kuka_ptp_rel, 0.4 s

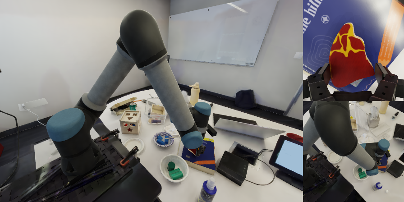R joints -224 -49 112 -153 -90 -10, 496 -295 91, 1 0 -100, -56 -83 -1, 61. Camera -24 -466 663, 63 63 -45, 70 -71 -2

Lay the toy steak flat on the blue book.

PTP_REL {A1 0.14, A2 1.51, A3 -0.19, A4 -1.32, A5 0.00, A6 0.14}
GRIP(21.4)
